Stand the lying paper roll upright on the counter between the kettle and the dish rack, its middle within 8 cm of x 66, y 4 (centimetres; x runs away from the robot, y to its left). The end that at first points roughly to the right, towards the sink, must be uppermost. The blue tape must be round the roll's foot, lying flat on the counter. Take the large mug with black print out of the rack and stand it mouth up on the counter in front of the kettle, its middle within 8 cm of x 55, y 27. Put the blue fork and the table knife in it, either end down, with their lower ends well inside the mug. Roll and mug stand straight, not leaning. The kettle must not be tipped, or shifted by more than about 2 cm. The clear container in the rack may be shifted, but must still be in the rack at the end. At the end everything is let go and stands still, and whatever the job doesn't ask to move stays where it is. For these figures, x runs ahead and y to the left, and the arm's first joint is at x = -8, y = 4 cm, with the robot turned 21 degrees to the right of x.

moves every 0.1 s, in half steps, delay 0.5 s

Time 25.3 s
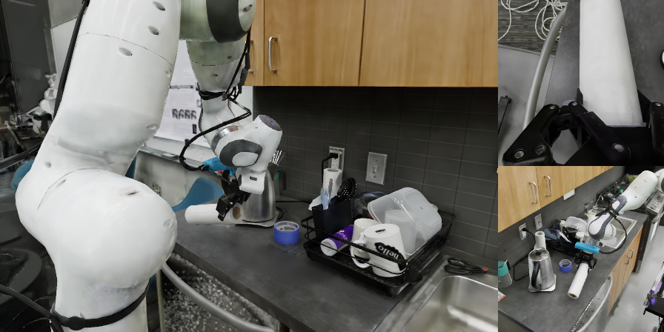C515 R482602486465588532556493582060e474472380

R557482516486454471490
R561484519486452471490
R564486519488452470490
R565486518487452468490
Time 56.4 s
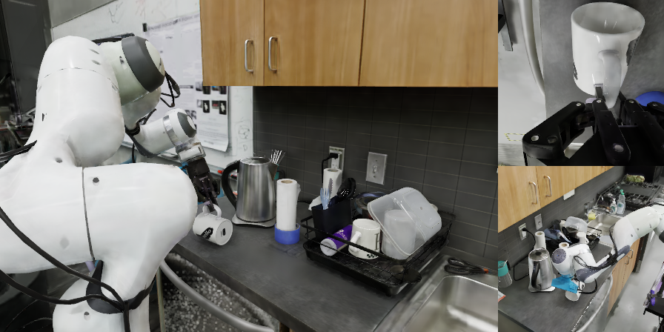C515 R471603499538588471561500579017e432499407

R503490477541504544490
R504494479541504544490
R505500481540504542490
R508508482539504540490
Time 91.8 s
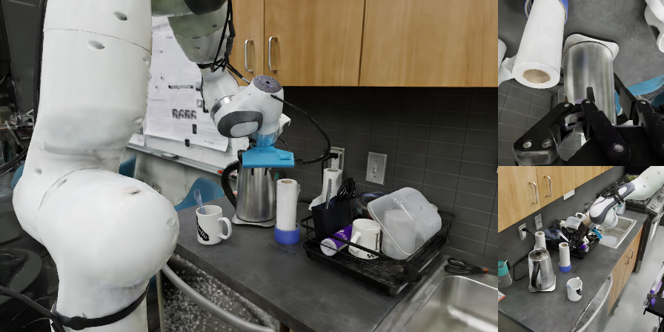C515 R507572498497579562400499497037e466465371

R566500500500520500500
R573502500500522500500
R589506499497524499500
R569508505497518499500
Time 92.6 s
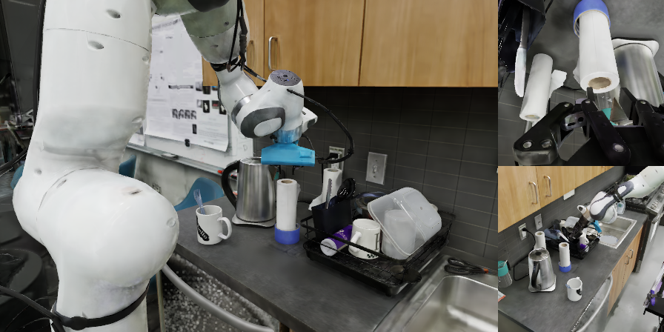C515 R530569491511580559402499520037e469466370

R561514514499516498500
R551514517499514498500
R547514519499514498500
R543514520499512498500
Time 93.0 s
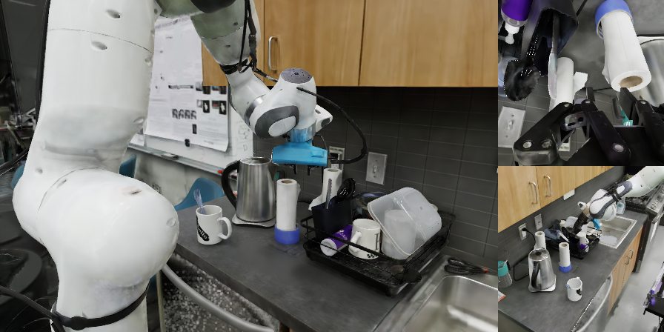C515 R540569488516580557404499529037e471466370

R536514519499510498500
R531514519499508498500
R527514519499506498500
R525514520499506498500
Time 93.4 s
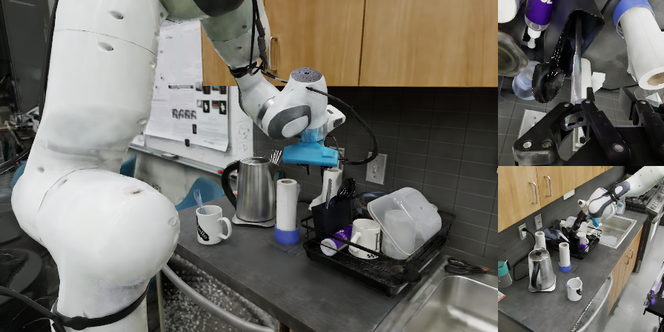C515 R549569486521581555407499537037e473467372

R524514519
R524514519499506498500
R518514520
R512514521
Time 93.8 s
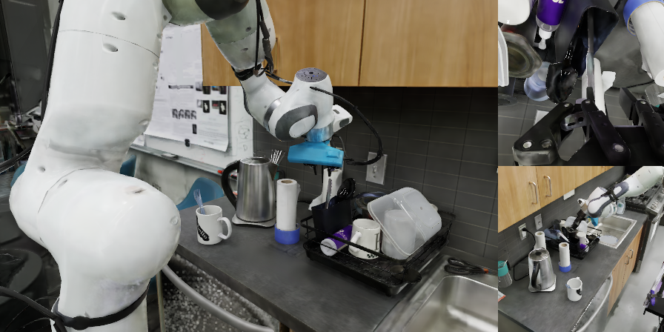C515 R554569485524581554409499542037e474468373

R508514523
R505514522
R505514522
R505514518
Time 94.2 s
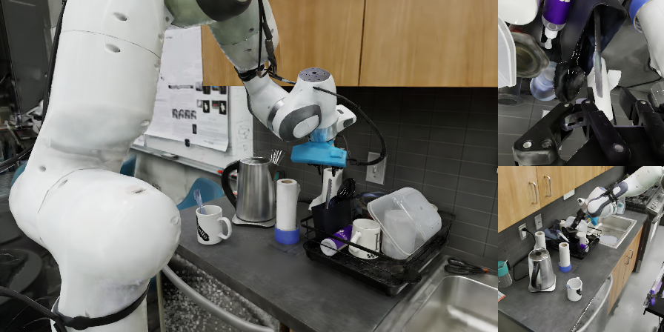C515 R557569485525581553410499544037e475469374

R505510513
R504504507
hold
hold
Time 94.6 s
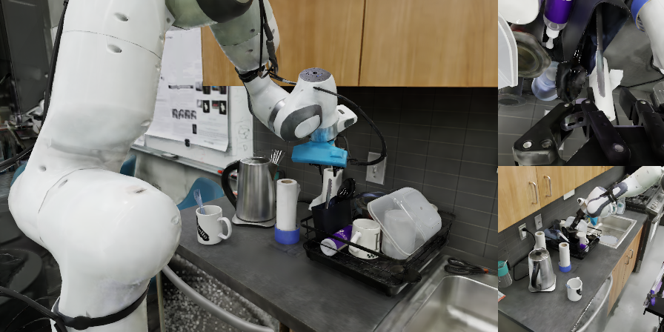C515 R558569486526581553411499545037e475469374

R499496498
R498498497
R498498497
R498498497
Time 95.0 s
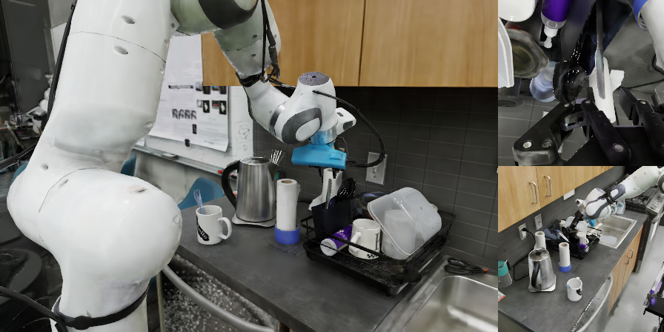C515 R558571488526581553411500545037e476471376

R498498497
R498498497
R498498497
R498498497
R502522508487494505494
R505546518476488511494
R509562529471486514495
R514568538476488514500
R517566539479490512500
R514550533486494508500
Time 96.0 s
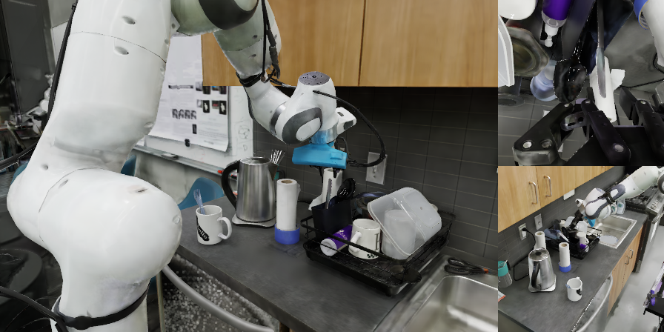C515 R559571488526581552410500544036e477472377

R514542529491496505500
R509534525496498505500
R506532519496498505500
R504530519
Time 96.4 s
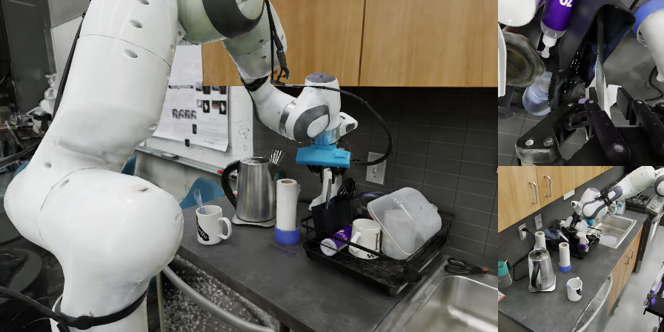C515 R559577490519588544408501539031e479474381

R503528517
R503526517
R503526517
R502524515
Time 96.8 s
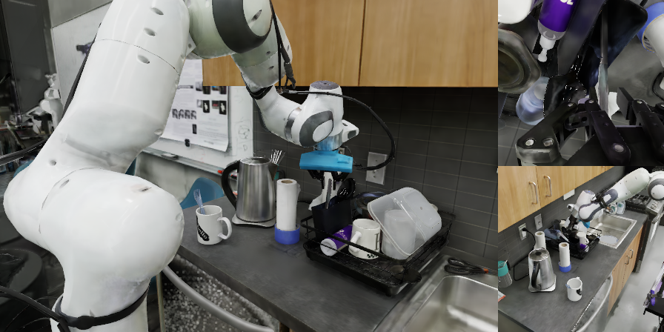C515 R561583493517590541407501538031e481479385

R499520514
R498514513
R498510513
R499508510
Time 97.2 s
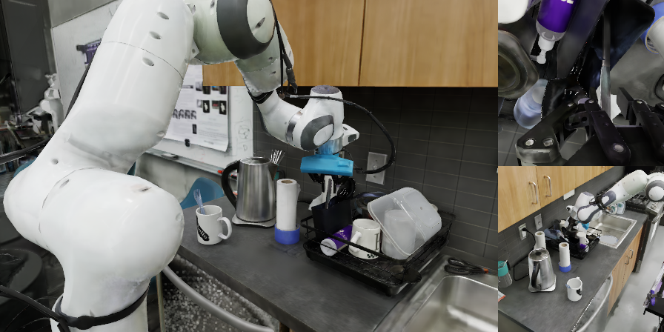C515 R561586494517590540407501538031e483481387

R499508510
R498508508
R497506506
R497504504
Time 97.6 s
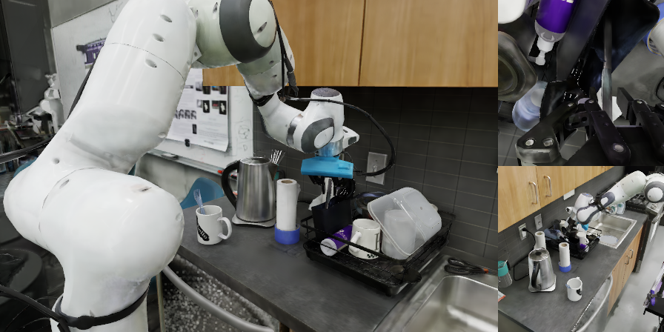C515 R562587495517590540407501537031e483482388

hold
hold
hold
hold
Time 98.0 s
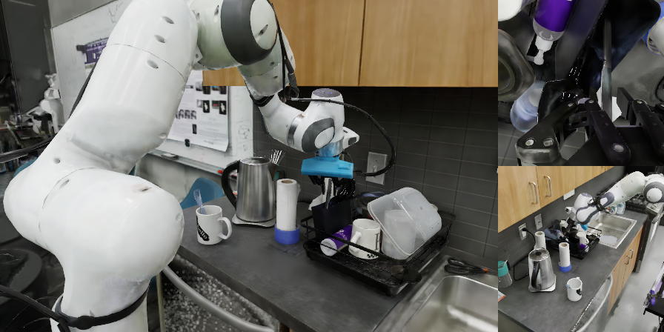C515 R561588495516590539407500537031e483483389

R499498498500500500469
R499498498500500500469
R499498498500500500471
R499500498500500500480
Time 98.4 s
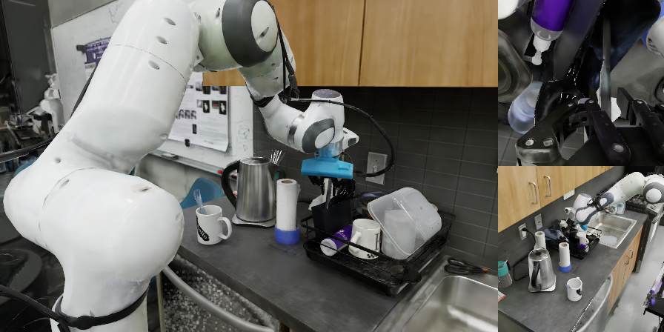C515 R561589496516591539407500537031e484483389

R499500498500500500484
R499500498500500500484
R499500498500500500484
hold
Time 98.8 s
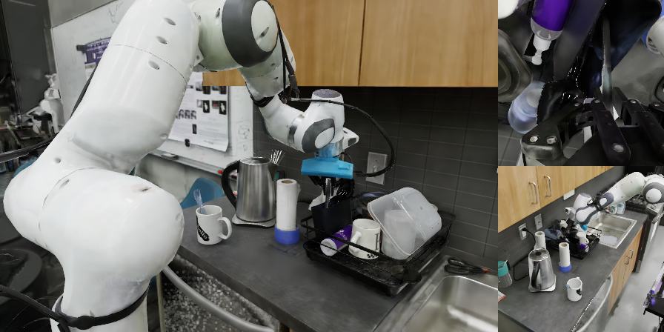C515 R562588496516591539407500537016e484483389

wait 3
R497460483513506495490
R498420467527510487490
R496382452538514481490
R490362432541514479490
R481352426537512480490
R478350423532510480490
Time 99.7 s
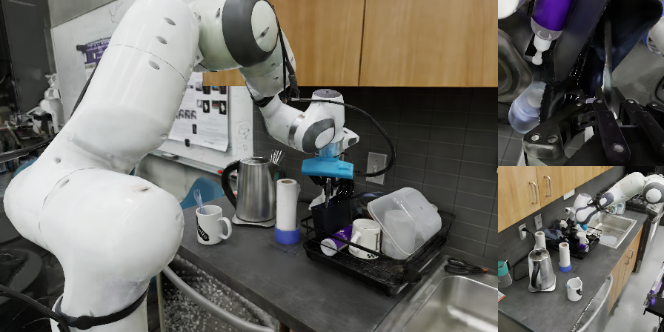C515 R562588496516590540407500537016e484483388

R465362433523506480490
R456374442520502482490
R435422461508492486490
R420466476499482489490
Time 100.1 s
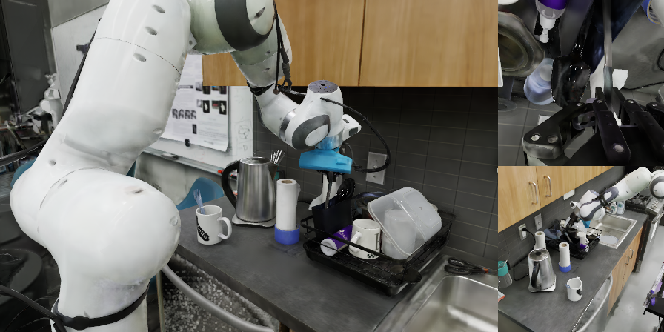C515 R563571493526578556411497545016e480475379

R416498485493478492490
R413516491490476494490
R414520493489474497490
R413518496489472497490
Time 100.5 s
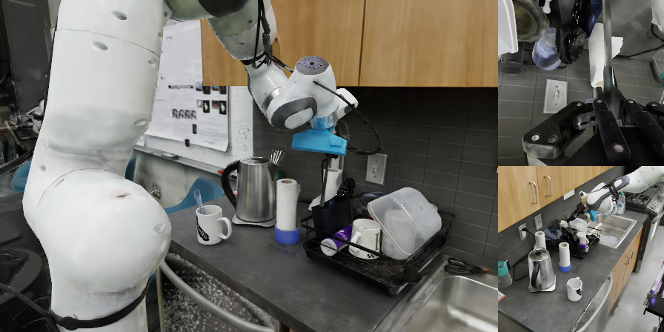C515 R557551489531569566411496546016e473466369

R409514498490470499490
R409512501492470498490
R407512502492470498490
R405512503492470498490
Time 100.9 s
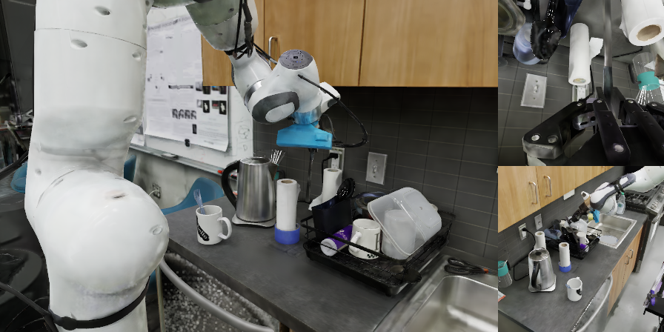C515 R543552490524570567406499535016e468464365

R406512504492470498490
R408512503491470496490
R410514502491470496490
R411514504491468496490
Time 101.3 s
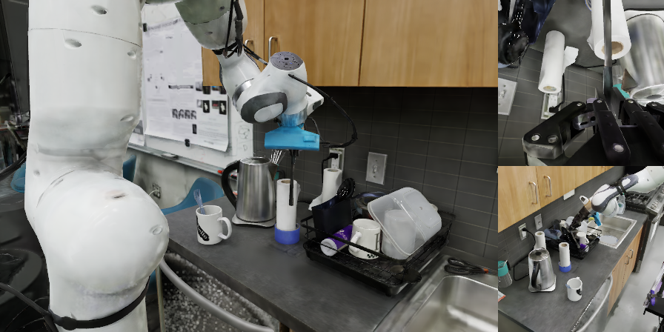C515 R531555493515573566402500522016e466463365

R417514503491470496490
R442508498493478495490
R454506496494480494490
R461506496494482494490
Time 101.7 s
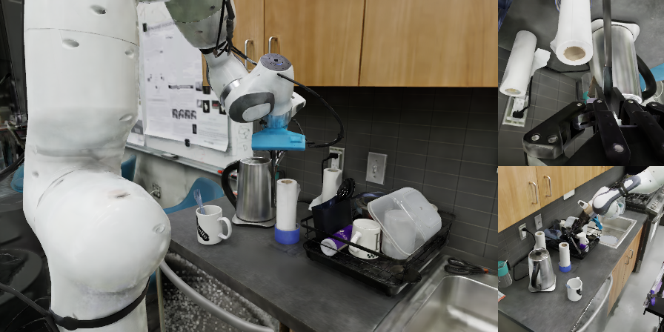C515 R516558496504576565400499507016e464462364

R466506496494484494490
R469504497497486495490
R474504499497488495490
R480504497497490495490
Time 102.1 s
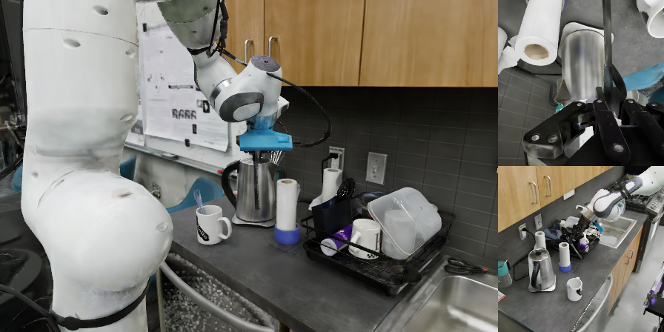C515 R502560498494578562400498493016e462462365

R485504497497490495490
R487504498497492495490
R487504498498492497490
R488504500498492497490
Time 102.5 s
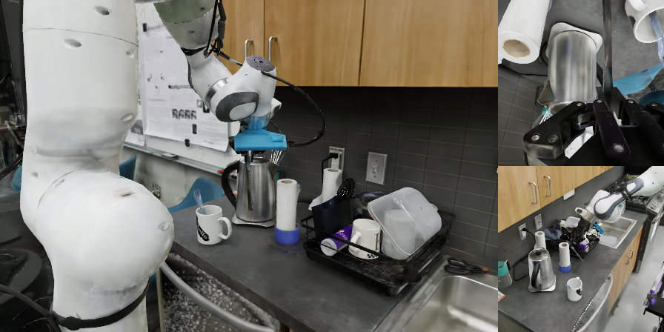C515 R496561499490580560401498486016e462462365

R495502498500494496490
R499502498500494496490
R503502498500496496490
R505502497
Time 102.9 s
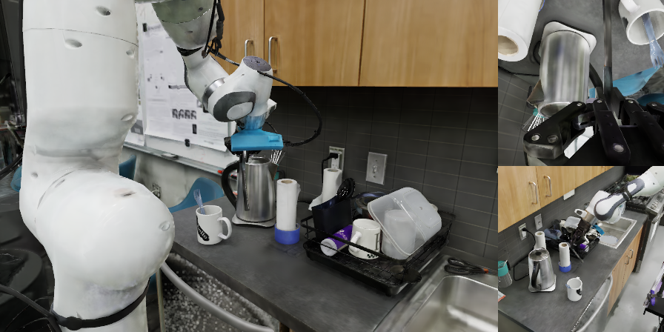C515 R493562499488580559401498483016e462462365

R505502497
R505502497
R505500497
R505500497
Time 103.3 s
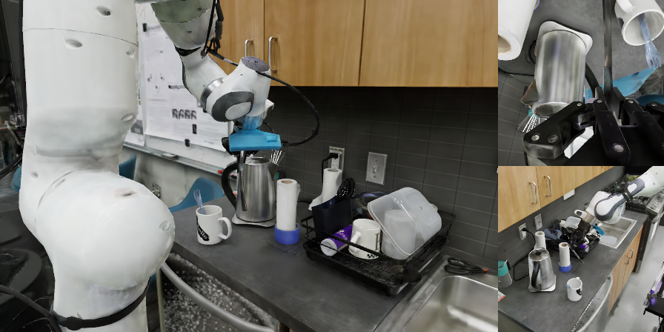C515 R491562499487580558402498481016e461462365

R505500497
hold
hold
hold
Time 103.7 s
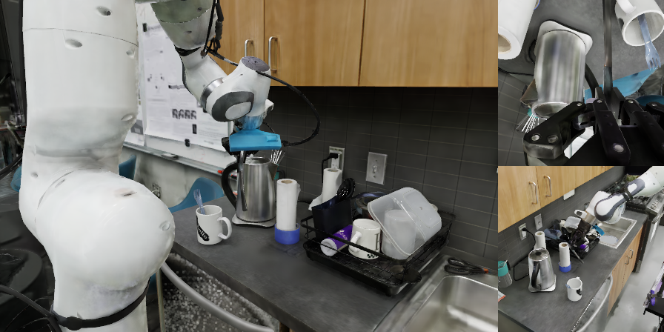C515 R491562499487581558402499480016e461462365

hold
hold
R475498516503496501490
R450496533504492500490
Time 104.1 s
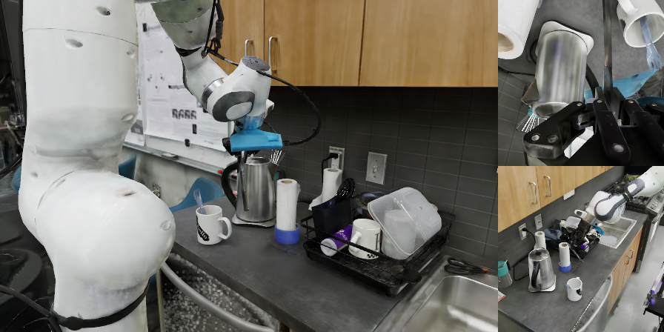C515 R492562499488581558402499480016e461462365

R432494547505488502490
R423494559508486502490
R423492568511486503490
R429494574511488503490
R431494577512488505490
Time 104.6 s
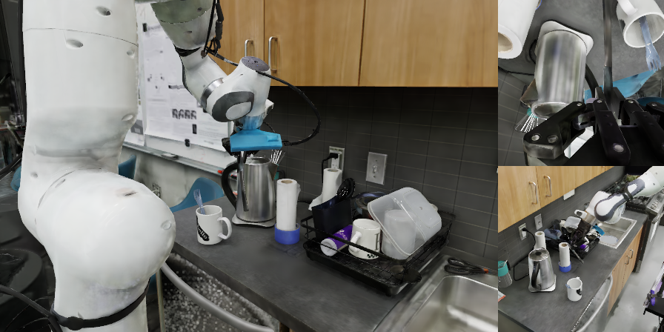C515 R490562499487581558402500479016e461462366

R429494578512488505490
R432494579512490505490
R441510572512492505490
R451526564511492503490
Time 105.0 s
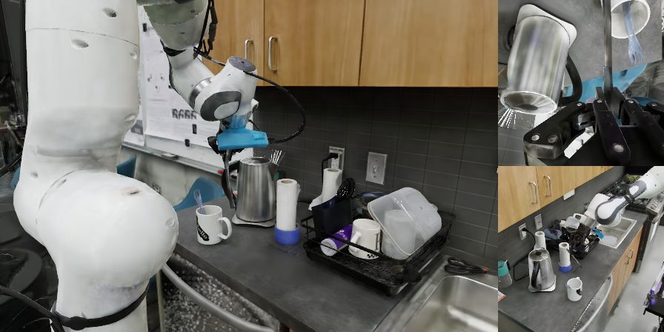C515 R476561505482580558405500470016e460463368

R473554545506496503490
R491574533
R504586523504502503490
R507590517502504503490
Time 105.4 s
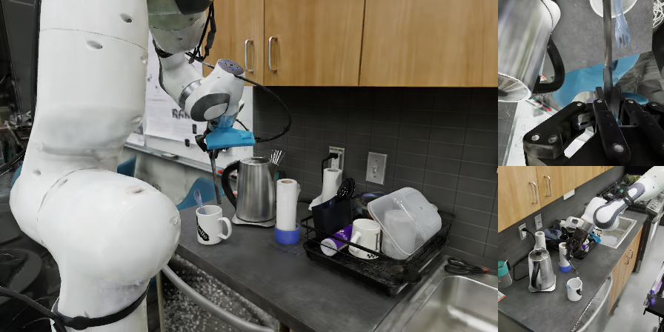C515 R466561512477578559407500464016e461465372

R507562517
R505554513
R507544512504504503490
R507542512
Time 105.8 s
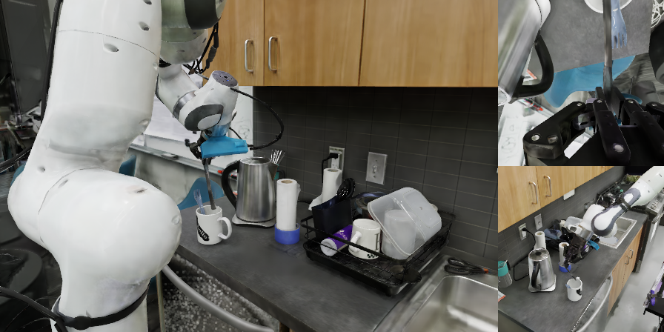C515 R461569515475577558408500460016e464468377

R507530512504504503490
R507528512504506503490
R507524512504506503490
R506522510504506503490
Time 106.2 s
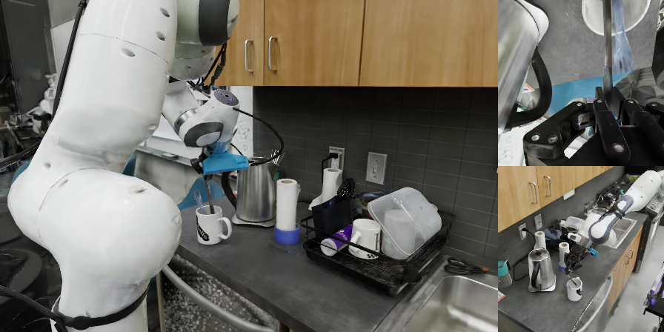C515 R462581514475578557408500460016e468472383

R508520510505504504490
R508518510503504505490
R508516510503506505490
R509516511504506503490
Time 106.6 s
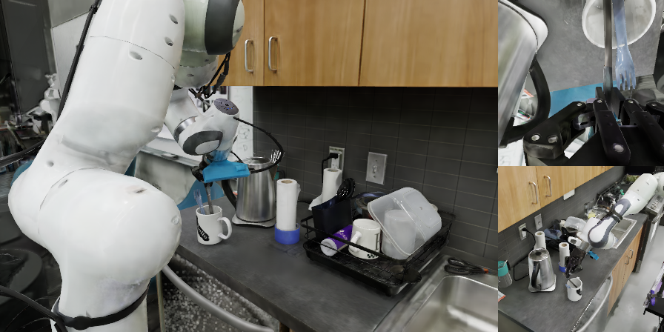C515 R462587514476579556408501460016e470475386

R509514511504506503490
R507510512504506503490
R507504512505506504490
R505500513505506504490
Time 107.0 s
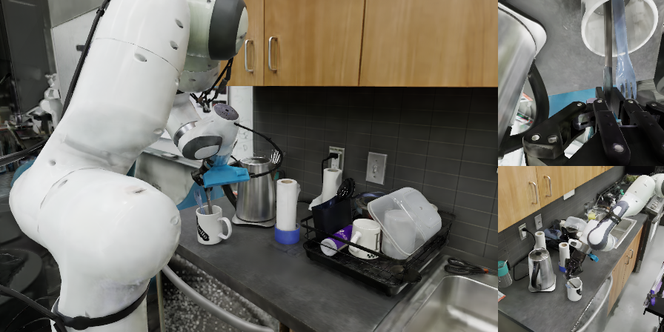C515 R462590513475579556409500459016e471476387

R505498513505504504490
R505496513505504504490
R508496514505506504490
R507496512504504503490
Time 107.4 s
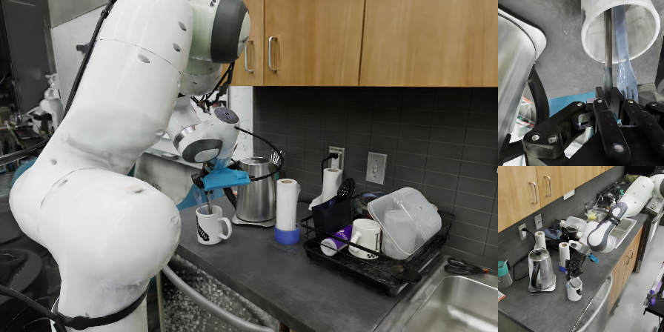C515 R462593513476579556408500460016e472477388

R504498511
R500500509
R498500505
hold
